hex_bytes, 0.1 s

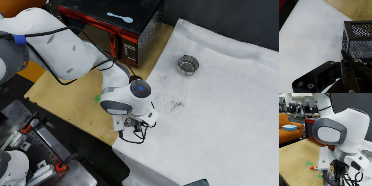R -16 863 269, -7 100 -2, -15 1 99, 3. Camera 943, 0 89 45, 100 0 0

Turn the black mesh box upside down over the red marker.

8157EE8017EE8AB883FF4
